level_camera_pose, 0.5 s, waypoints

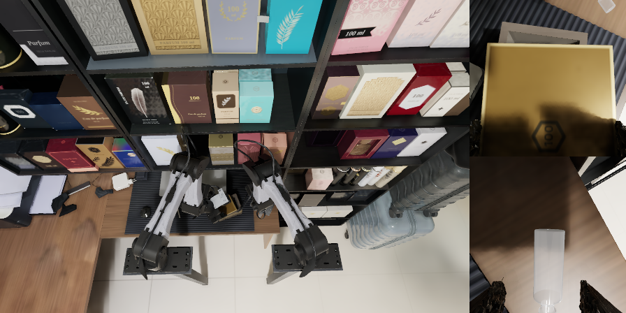R 120 1285 413, 18 94 29, 87 -1 -50, 53. L -91 1220 381, 51 84 21, 44 -4 -90, 88. Camera 1339, -2 88 47, 100 2 0
R530821353518594529587499450053 L477805345551584521544496410088

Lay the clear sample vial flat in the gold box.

R530830352518594528586499450052 L463802344541583538569499428084
